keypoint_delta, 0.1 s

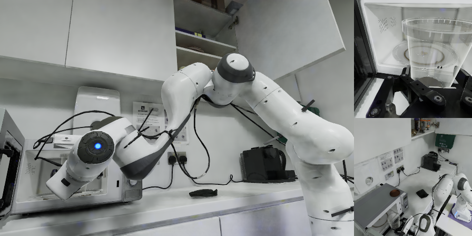R -348 13 656, -55 20 81, 83 0 56, 82. Camera 124, 1 -27 96, 100 5 0

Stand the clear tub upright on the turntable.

R494499511534502523467503476
